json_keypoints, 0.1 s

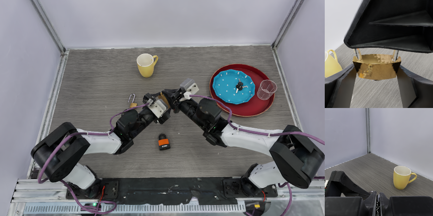R 305 11 233, 71 70 8, 70 -71 4, 8. L 307 17 163, 71 -71 0, -66 -67 -34, 67. Camera -173 7 954, 49 2 -87, -1 -100 -3
{"right": {"points": [220.4, -73.1, 222.9, 295.5, 21.0, 232.4, 314.8, 1.4, 233.5]}, "left": {"points": [221.8, 101.7, 162.3, 277.7, -12.1, 147.9, 335.4, 45.6, 177.4]}}

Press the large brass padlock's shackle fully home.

{"right": {"points": [218.1, -74.3, 203.3, 296.2, 17.3, 201.8, 310.2, 3.2, 202.7]}, "left": {"points": [223.0, 97.1, 181.5, 290.9, -4.4, 184.2, 321.1, 26.6, 199.8]}}
